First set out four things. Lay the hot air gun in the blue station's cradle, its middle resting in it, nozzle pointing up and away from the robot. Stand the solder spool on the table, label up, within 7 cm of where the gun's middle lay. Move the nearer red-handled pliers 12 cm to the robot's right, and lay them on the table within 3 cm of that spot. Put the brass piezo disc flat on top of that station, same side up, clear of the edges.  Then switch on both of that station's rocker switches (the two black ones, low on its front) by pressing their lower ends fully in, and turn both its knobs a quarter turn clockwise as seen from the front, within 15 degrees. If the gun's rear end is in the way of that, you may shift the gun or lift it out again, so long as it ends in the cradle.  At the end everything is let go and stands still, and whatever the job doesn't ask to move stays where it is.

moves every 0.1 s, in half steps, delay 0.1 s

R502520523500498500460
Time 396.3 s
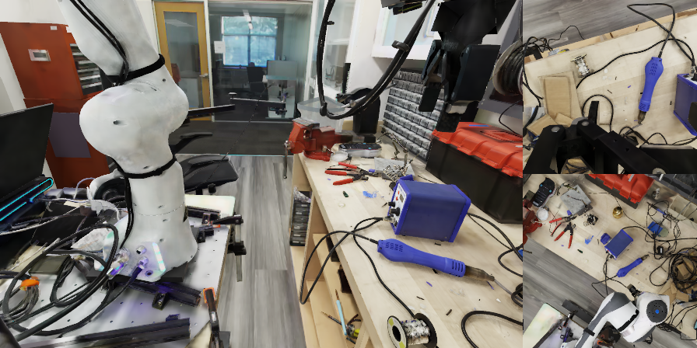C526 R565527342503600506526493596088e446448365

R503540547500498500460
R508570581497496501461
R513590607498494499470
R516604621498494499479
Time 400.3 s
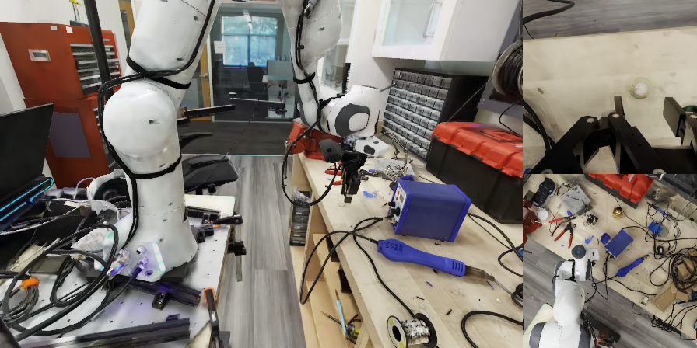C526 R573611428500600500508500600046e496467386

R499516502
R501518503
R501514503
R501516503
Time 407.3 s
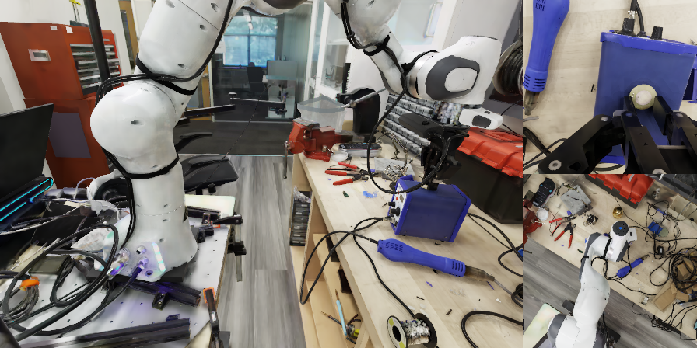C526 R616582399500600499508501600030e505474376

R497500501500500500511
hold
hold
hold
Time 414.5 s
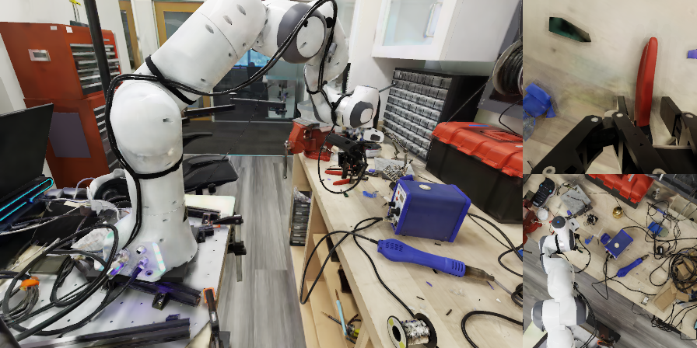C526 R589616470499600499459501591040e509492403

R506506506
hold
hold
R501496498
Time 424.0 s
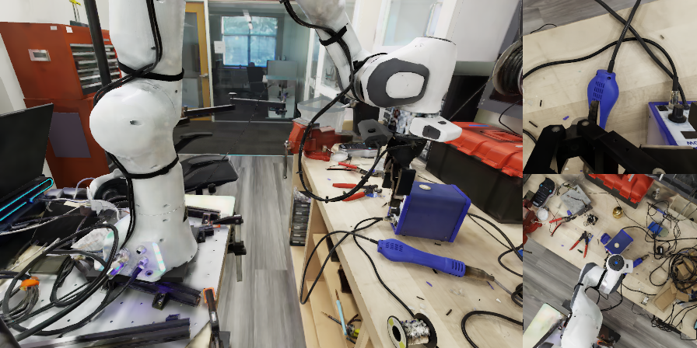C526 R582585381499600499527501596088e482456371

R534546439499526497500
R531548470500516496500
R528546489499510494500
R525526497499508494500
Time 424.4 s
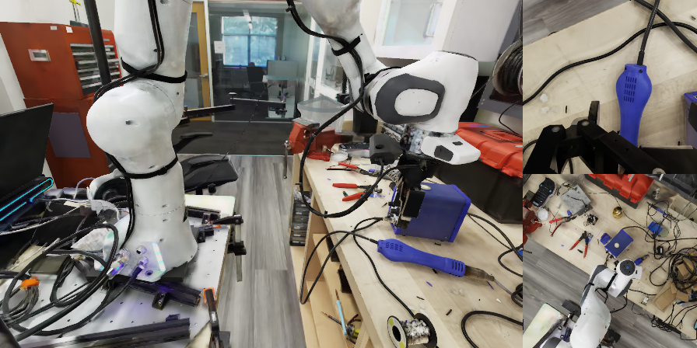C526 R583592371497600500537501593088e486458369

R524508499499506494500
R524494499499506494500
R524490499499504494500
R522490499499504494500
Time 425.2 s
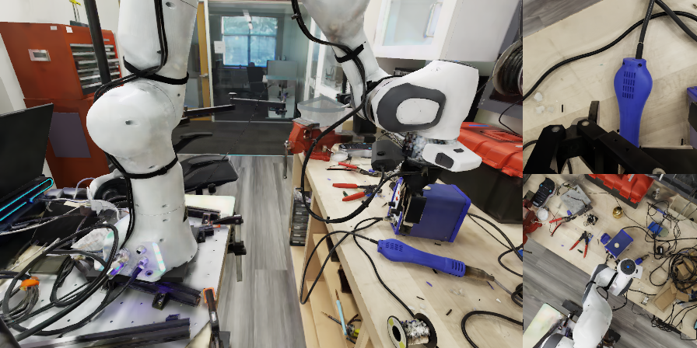C526 R586594371499600500540501592088e489460369

hold
R500500496
R499500494
hold
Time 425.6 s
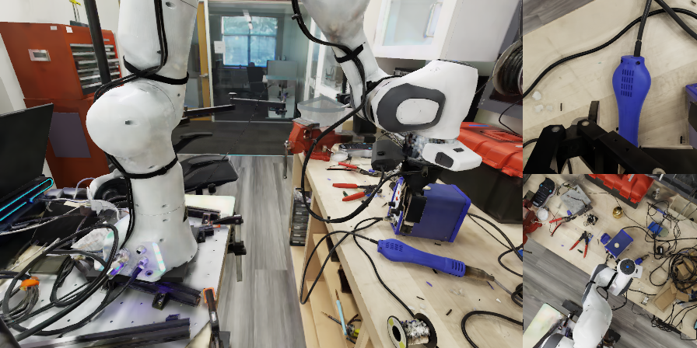C526 R587594371500600499540501592088e489460369

hold
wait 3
R499520502
R500538500
R500566500
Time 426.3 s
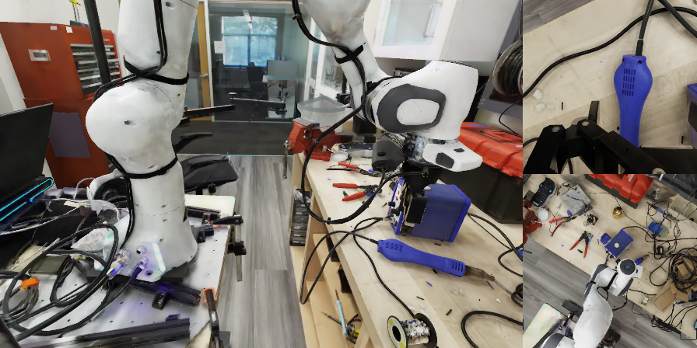C526 R587594370500600499540501592088e490460369

R499588502
R497590501
R497582501
R500564500
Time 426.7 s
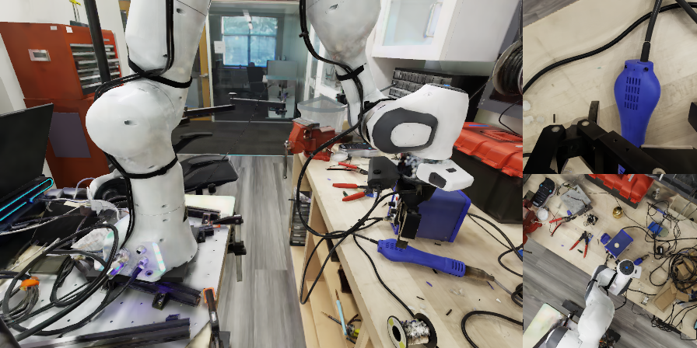C526 R587606370500600499540501592088e496464370

R502550501
R504534500
R504524500
R504512500
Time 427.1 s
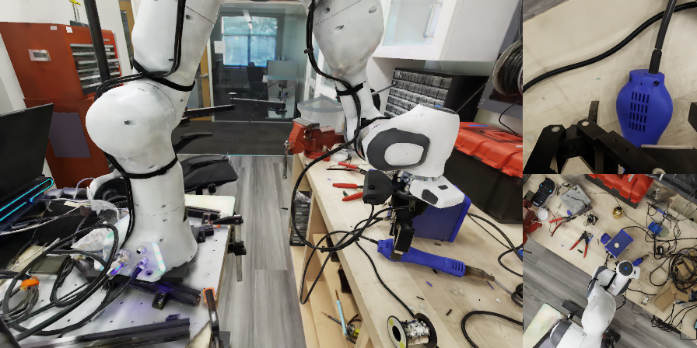C526 R586614370500600499540501592088e500468370

R504506500
R504500500
R504500500
R504500500
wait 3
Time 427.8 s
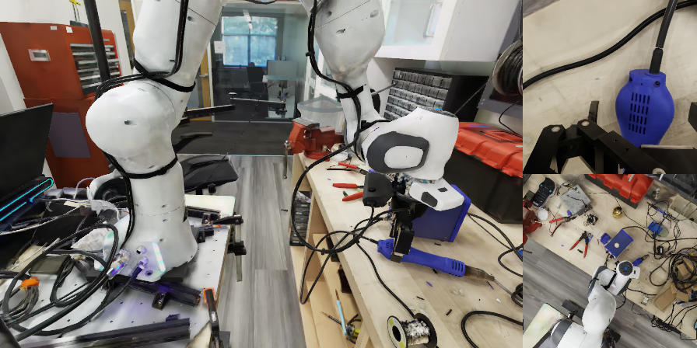C526 R586615370500600499540501592088e501469370

hold
hold
R500500500502500501460
R500500500502500501460
R498498499502500501460
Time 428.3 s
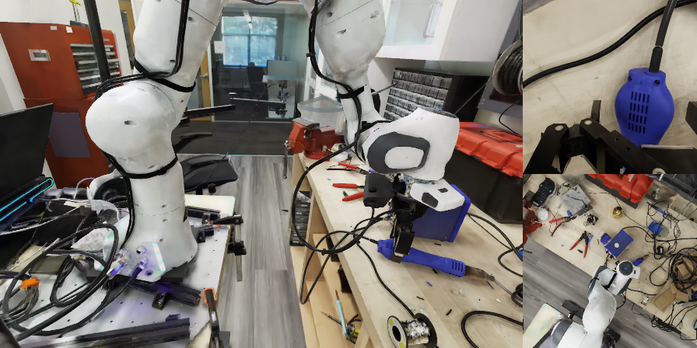C526 R587615370500600499540501592080e501469370

R497498501500500500460
R497498501500498500460
R497498501500498500460
R497498501500498500460
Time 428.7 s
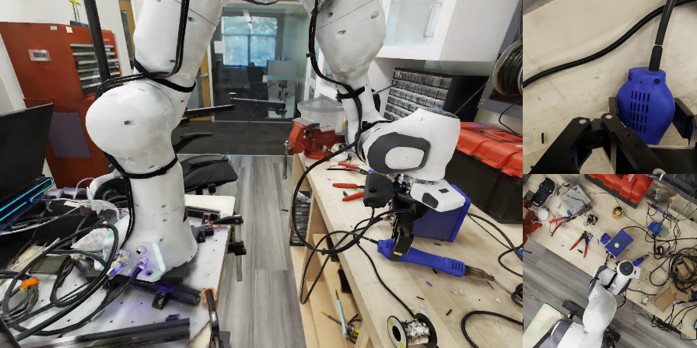C526 R587615370500600499541501591056e501469370

R497498501500498500460
hold
hold
hold
hold
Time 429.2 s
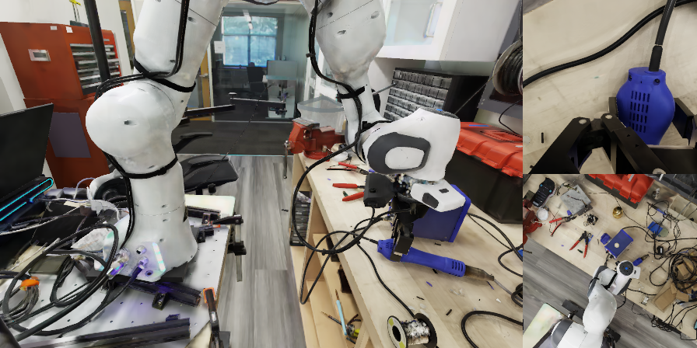C526 R587615370500600499540501592056e501469370

R497478501
R497458501
R494416501498498496490
R491378504496496491490
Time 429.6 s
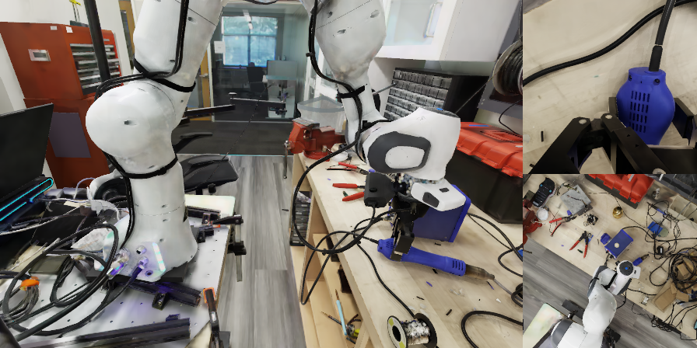C526 R587614370500600499540500592056e500468370

R482344505491492480490
R471324505487488473490
R460318510484484466490
R456318517483486459490
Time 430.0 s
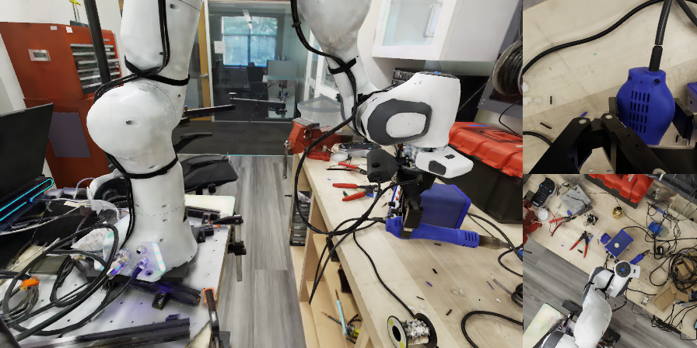C526 R589595372510599497534500594056e488460370

R464346553487488461490
R470374585489488465490
R484420622494492472490
R499456644496494476490
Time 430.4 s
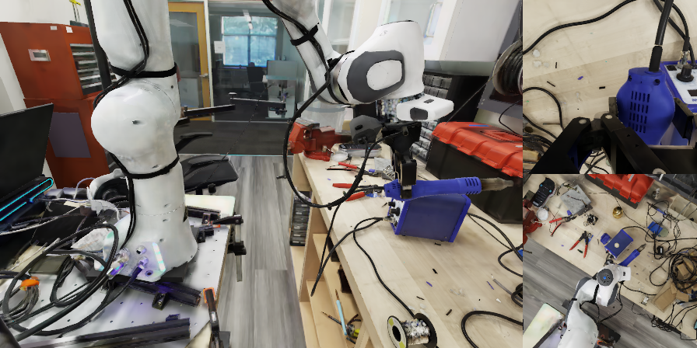C526 R585574380527596491526502597056e469451370

R511482656498494480490
R520496657499496483490
R532504655499496483490
R544508655499496483490
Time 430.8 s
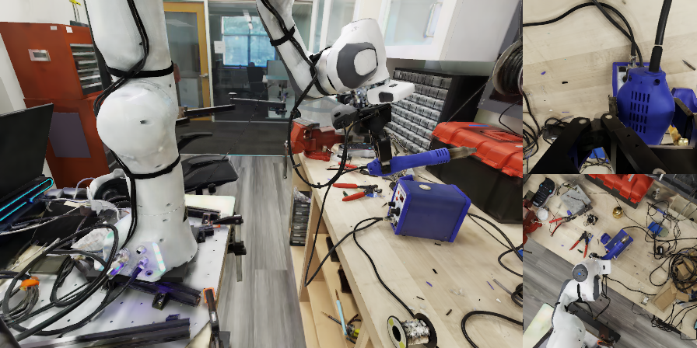C526 R583571403535593491521502598056e467451374

R559534627500498486490
R569560597500500488490
R575576554501502491490
R576584526502502494490
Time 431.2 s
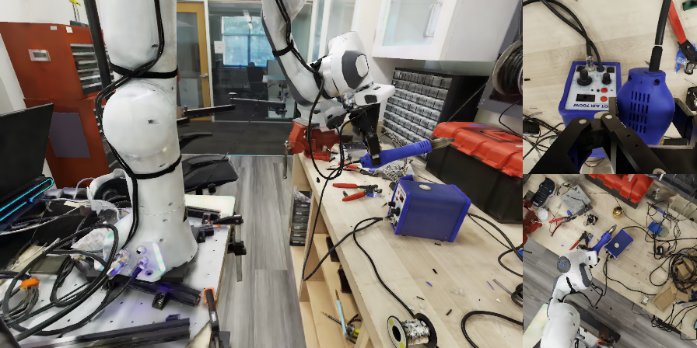C526 R587575421539591491519502598056e475454378

R570576509502502494490
R563562504502502494490
R552542507503502492490
R543526511503502492490
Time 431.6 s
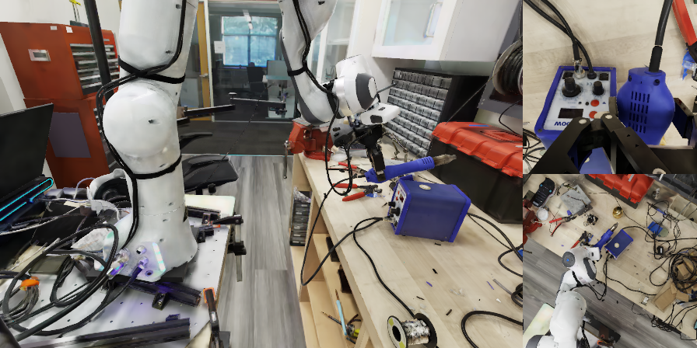C526 R594588421539592490519502598056e487460382

R533510511503502492490
R526500512502502494490
R520494510500502493490
R518492509500502493490
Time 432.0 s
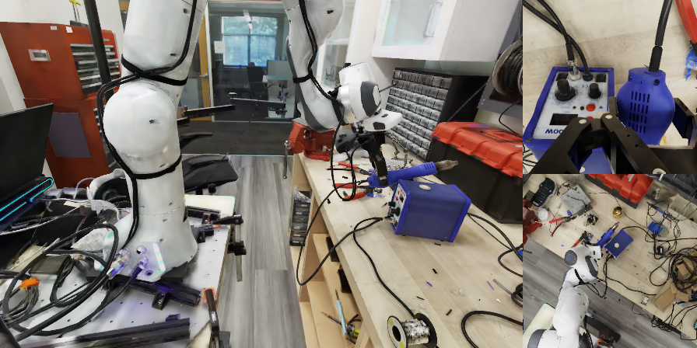C526 R596591422539591491519502598056e490462383

R517494506500502493490
R516494505502502494490
R514496504
R511498505
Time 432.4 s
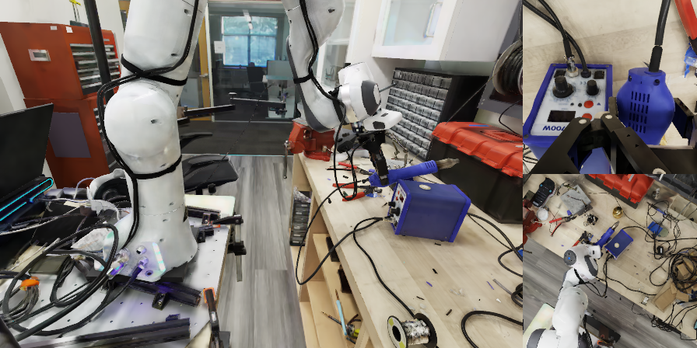C526 R597590422541591490520501598056e490463383

R508498503
hold
hold
hold
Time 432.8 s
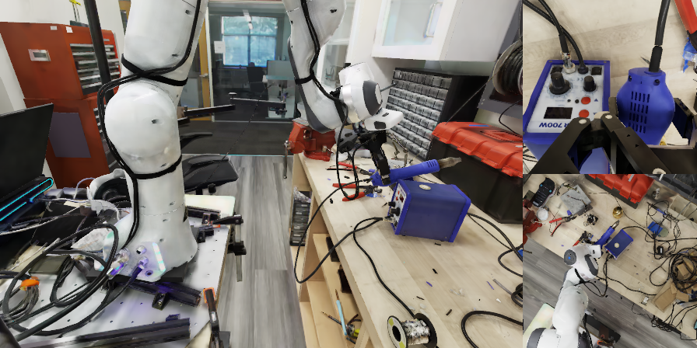C526 R599590423542590491520501598056e491463383

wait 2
R496508500
R496514500
R494528498
R491536499
R488540500
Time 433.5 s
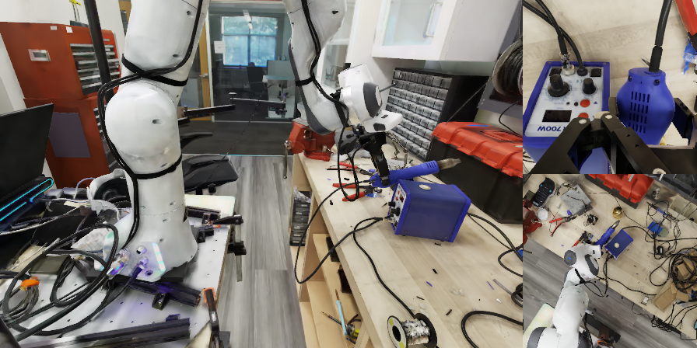C526 R599592423542590491520500598056e492464384

R487540501
R487534501
R487526501
R487520501
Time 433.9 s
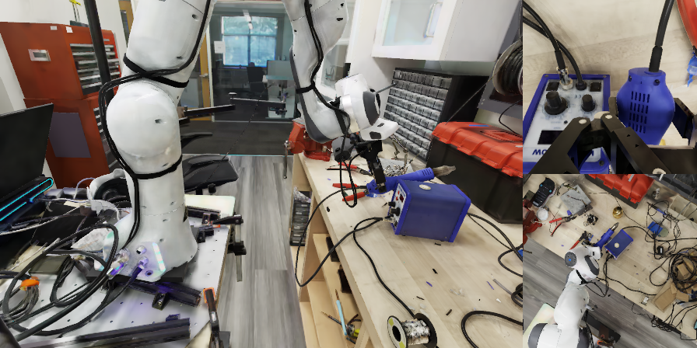C526 R597598423542590491520500598056e494466385

R488516500
R491512499
R491510499
R491506499
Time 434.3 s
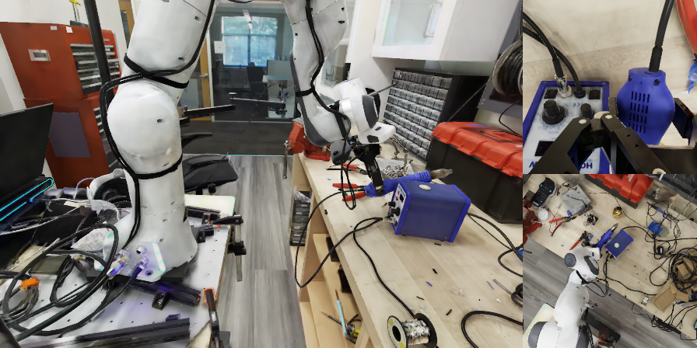C526 R596600423542590491520500598056e495466386

R492504497
R494502498
R494502498
R494502498
R494502498
R494502498
R494502498
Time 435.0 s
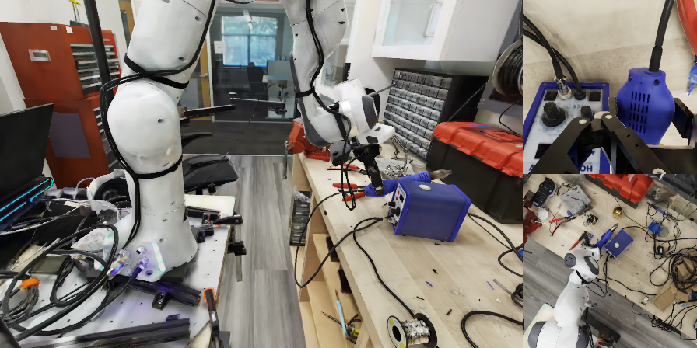C526 R596600423542590491520500598056e495467387

R496500500
hold
hold
hold
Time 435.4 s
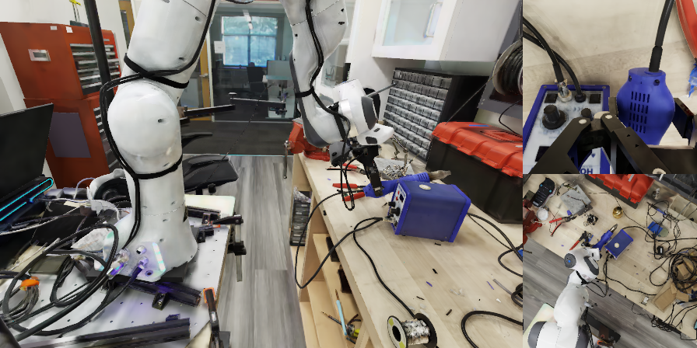C526 R596601423542590491520500598056e495467387

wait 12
R499498497500502500517
R499500497500502500517
R499500497500502500517
R498502499497500501512
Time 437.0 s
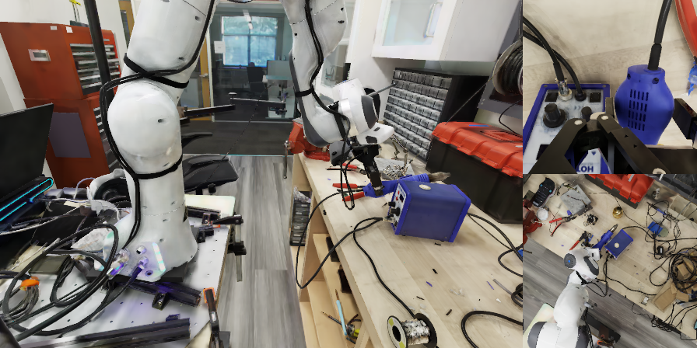C526 R596600423542590491521500598066e494466387

R496508500
R494510498
R497510498
R499508497
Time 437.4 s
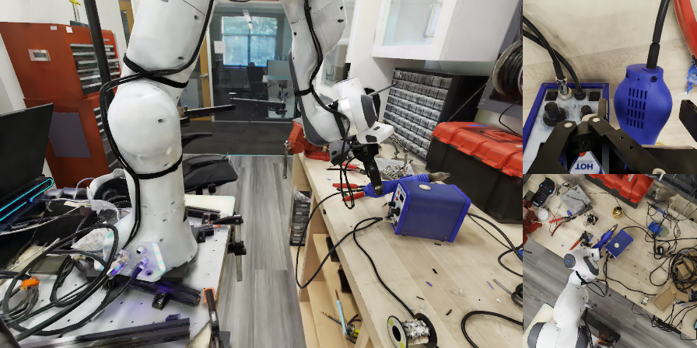C526 R595600423542590491520500598074e494466387

R502506497
R502504497
R503504499
R504504500
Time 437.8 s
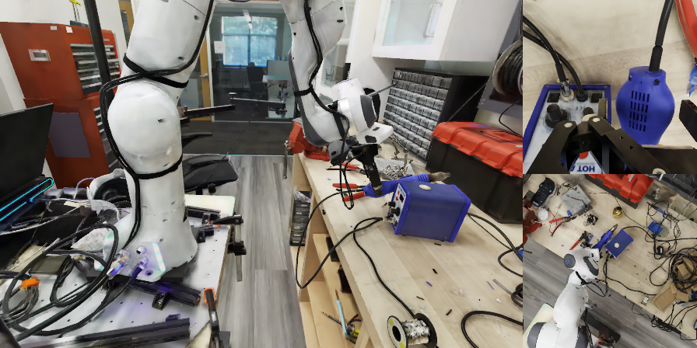C526 R595600423542590490521501598074e494466387

R493480503
R484458507
R466422505
R448392503
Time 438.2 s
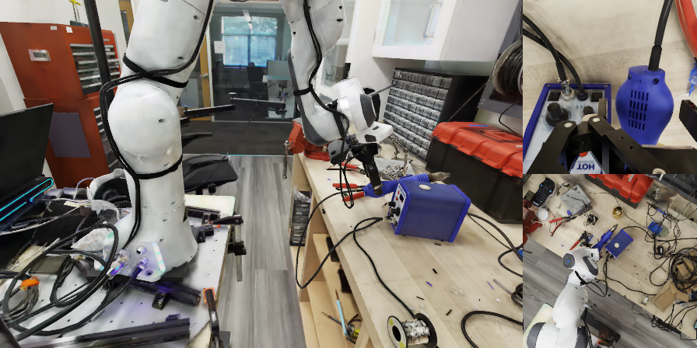C526 R595599423542590490521501598074e493465386

R432398455503496507490
R423416409505490515490
R422450361504486519493
R425472337506484520500
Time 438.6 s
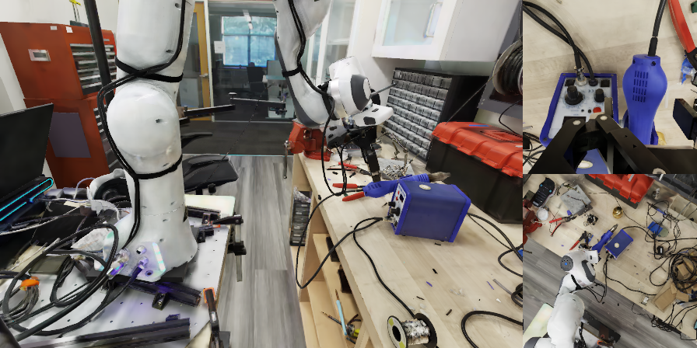C526 R589587419539592491520501598064e483458381

R430486338509482520500
R434490345510480518500
R440488351509480515500
R443488353510480514500
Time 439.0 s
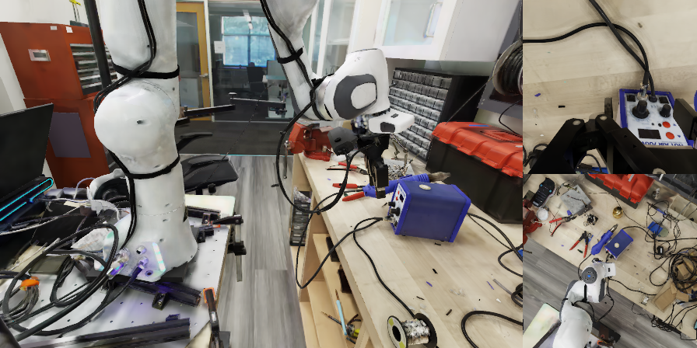C526 R580586393526596495513501599064e474453373

R444486352507482507500
R445488347505482503500
R444486344502484494500
R445486343500484486500
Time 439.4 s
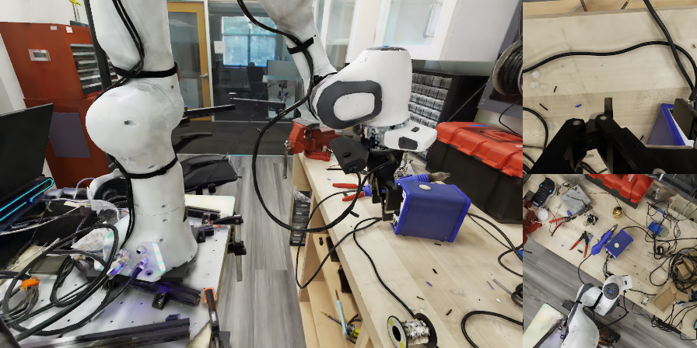C526 R573587370521598501505498600064e469451368

R448486342498484480500
R451486342497486475500
R454488341495486473500
R455488339494486472500
